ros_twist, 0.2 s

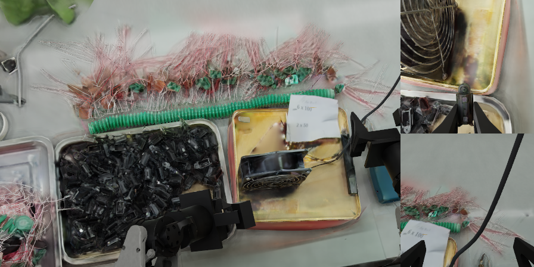R 441 -265 171, 92 -3 -38, -3 -100 1, 90. L 331 33 88, 23 -63 -74, -97 -5 -26, 15. Camera 169 112 1022, 33 -6 -94, -17 -98 0

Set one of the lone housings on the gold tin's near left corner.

right_twist: {linear: {x: 0.000, y: 0.000, z: 0.000}, angular: {x: 0.00, y: 0.00, z: 0.00}}
right_gripper: {position: 0.089}
left_twist: {linear: {x: -0.011, y: -0.137, z: 0.012}, angular: {x: -0.02, y: 0.00, z: -0.01}}
left_gripper: {position: 0.009}
